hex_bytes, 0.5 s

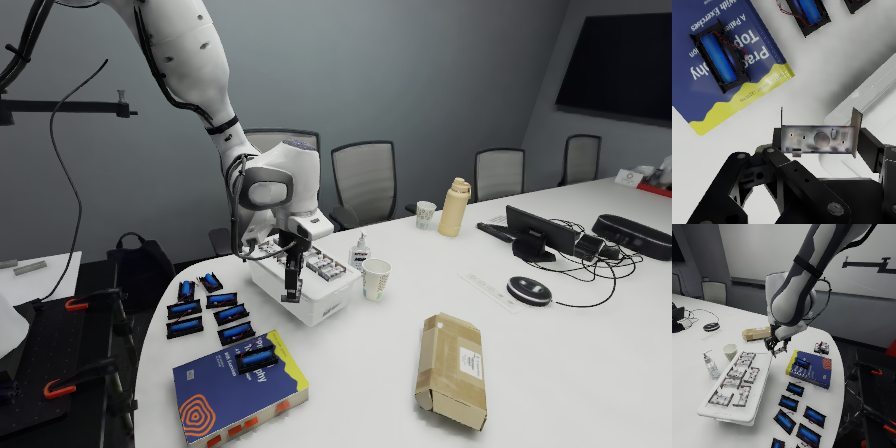R -62 495 637, -1 100 -1, 0 1 100, 70. Camera 664, 4 45 89, 100 -8 0

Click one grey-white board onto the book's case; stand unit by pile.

8AE5D47FA7F27F5C9AA93
